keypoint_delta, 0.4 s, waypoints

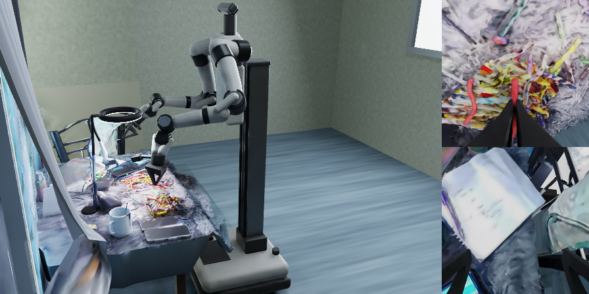R -503 685 2096, -73 67 -12, -33 -20 92, 89. L -268 736 1591, -17 98 6, 26 -2 96, 3. Base. Camera 835, 0 34 94, 100 0 0

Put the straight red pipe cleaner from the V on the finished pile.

R500500500500500500500500500 L497526456507502491509501500
